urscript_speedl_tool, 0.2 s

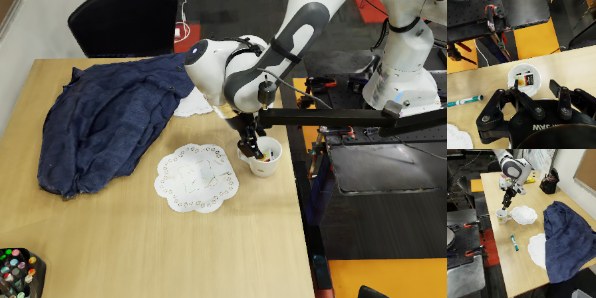R 104 821 675, 47 88 -2, -15 6 -99, 72. Camera 951, 0 78 63, 100 0 0

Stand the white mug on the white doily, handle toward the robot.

speedl(in_tool([-0.009, 0.049, 0.003, 0.03, -0.66, 0.09]), a=5)
rq_move(48)
